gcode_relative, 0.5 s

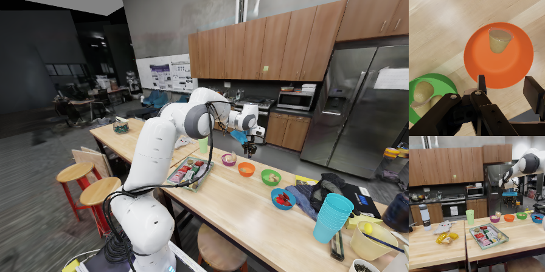R 676 -148 162, 2 -2 -100, 65 76 -1, 46. Camera -127 -335 701, 75 49 -44, 52 -85 -5

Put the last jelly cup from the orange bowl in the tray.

G91 G1 X8.0 Y-7.8 Z-6.1 A0.0 B0.2 C-1.2 S45.4
